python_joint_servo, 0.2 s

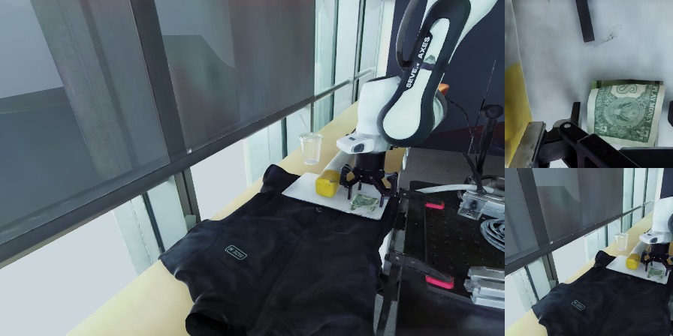R joints -16 29 3 -142 -4 171 -98, 445 -96 28, 0 1 -100, -100 3 0, 85. Camera 341 578 444, 54 -73 -41, -82 -56 -9
arm.servo_j([-0.283, 0.499, 0.051, -2.477, -0.062, 2.982, -1.718])
arm.gripper.move(0.085)

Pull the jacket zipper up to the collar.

arm.servo_j([-0.278, 0.489, 0.043, -2.482, -0.069, 2.979, -1.720])
